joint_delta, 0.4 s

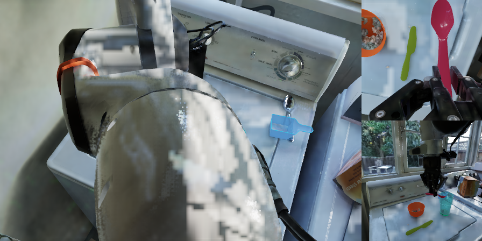R joints 51 -18 -15 -136 -7 116 -72, 359 246 227, -2 -6 -100, -93 -37 4, 21. Camera 34 9 839, 48 25 -84, 52 -86 3

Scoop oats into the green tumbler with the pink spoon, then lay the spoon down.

R533718613594395483837480
